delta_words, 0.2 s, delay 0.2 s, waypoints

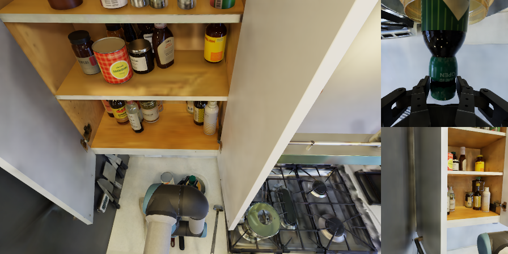R -1 1124 508, 42 10 90, -90 0 43, 40. Camera 1305, -1 78 63, 100 1 0

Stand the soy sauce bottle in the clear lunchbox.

R right 0 tipaway 0 open 22
